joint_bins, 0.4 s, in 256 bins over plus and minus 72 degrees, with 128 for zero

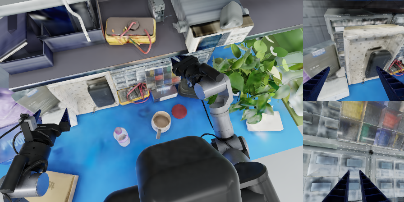R joints -32 -20 -8 -105 -26 64 77, 595 -223 251, 84 18 -52, -28 95 -12, 23. L joints 10 41 29 -135 58 49 91, 438 331 316, 93 -23 -27, -23 -97 3, 103. Camera 88 27 1021, 38 -10 -92, -26 -97 0

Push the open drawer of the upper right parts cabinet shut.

128 126 130 128 128 127 131 57 128 128 128 128 128 128 128 255
